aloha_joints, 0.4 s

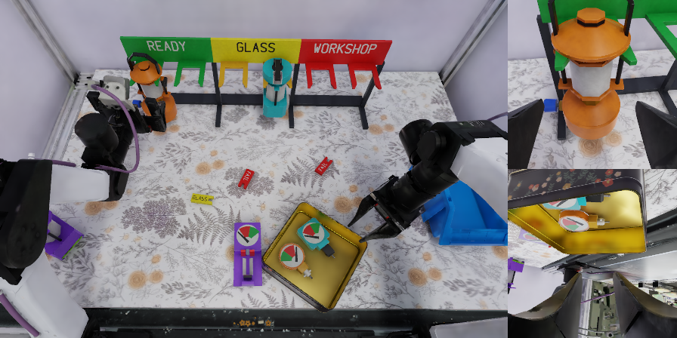R joints 3 91 68 -75 -22 55, 216 -202 131, -15 36 -92, -80 -59 -10, 31. L joints -2 112 48 64 5 0, 526 277 143, 99 -12 1, -12 -99 0, 94. Camera 14 7 708, 50 0 -87, 1 -100 1
[-0.043, 1.956, 0.846, 1.120, 0.094, 0.002, 0.95, 0.054, 1.587, 1.185, -1.311, -0.375, 0.966, 0.31]

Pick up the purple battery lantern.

[-0.043, 1.956, 0.846, 1.120, 0.094, 0.002, 0.95, 0.153, 1.517, 1.065, -1.302, -0.224, 0.834, 0.31]
